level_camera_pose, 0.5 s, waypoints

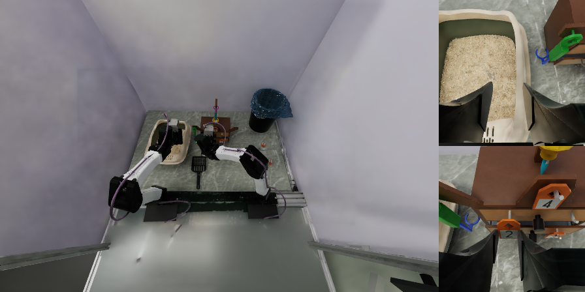R -43 824 554, 1 32 95, 100 1 -1, 31. L -237 782 522, 7 49 87, 100 -1 -8, 45. Camera 957, 4 86 50, 100 -4 0
R489706389501532595600501499031 L441696381507549587600499492045

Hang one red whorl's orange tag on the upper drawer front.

R489707390502534594600500498020
